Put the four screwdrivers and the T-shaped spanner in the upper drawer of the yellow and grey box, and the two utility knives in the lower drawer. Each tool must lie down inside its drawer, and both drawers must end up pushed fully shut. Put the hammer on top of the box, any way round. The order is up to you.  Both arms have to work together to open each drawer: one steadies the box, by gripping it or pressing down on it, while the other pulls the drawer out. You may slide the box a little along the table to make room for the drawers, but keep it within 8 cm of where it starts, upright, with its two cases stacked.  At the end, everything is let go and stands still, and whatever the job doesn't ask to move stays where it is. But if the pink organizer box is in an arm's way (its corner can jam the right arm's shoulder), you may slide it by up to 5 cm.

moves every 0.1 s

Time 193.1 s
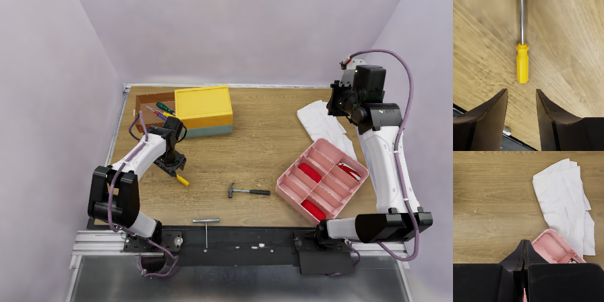C561 R587656379498558581600502501000 L457721348489599512562497579037

L503534499500501501512
L504532502
L504528505
L504523506
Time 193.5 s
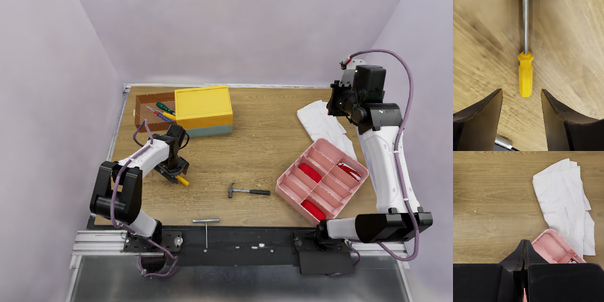C561 R587656379498558581600502501000 L458729347489599511562498578043

L503519505
L502517504
L501515503
L500515502
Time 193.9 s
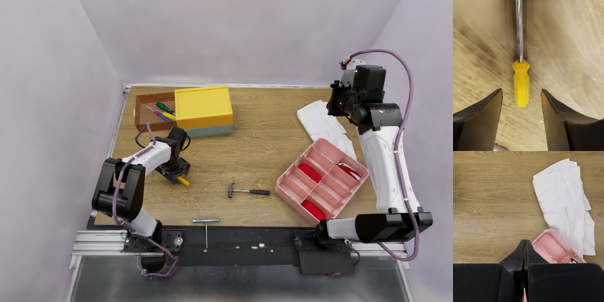C561 R587656379498558581600502501000 L458733348490599513562496578043

L500515501
L500515500
L500512499
L500509500
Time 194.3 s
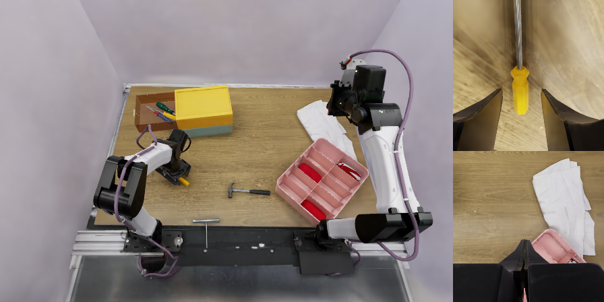C561 R587656379498558581600502501000 L458736348490599513562496578043

L500506500
L499506500
L499506499
L499506498
